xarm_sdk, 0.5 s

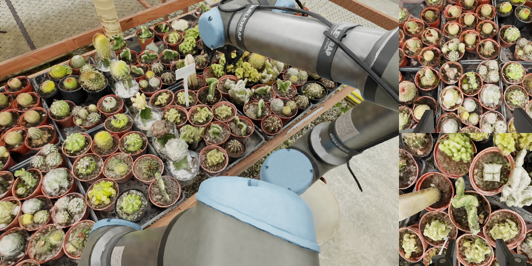R 410 -381 240, 12 7 -99, -87 -48 -14, 47. L 375 336 449, 48 1 -88, 0 -100 -1, 88. Camera -74 52 789, 45 -33 -83, -59 -81 0
right.set_servo_cartesian([410.1, -381.3, 239.9, -172.1, 0.2, -61.0])
right.set_gripper_position(461)
left.set_servo_cartesian([374.7, 335.6, 448.6, -179.6, -28.6, -0.1])
left.set_gripper_position(849)

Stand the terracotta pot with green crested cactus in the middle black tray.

finish()
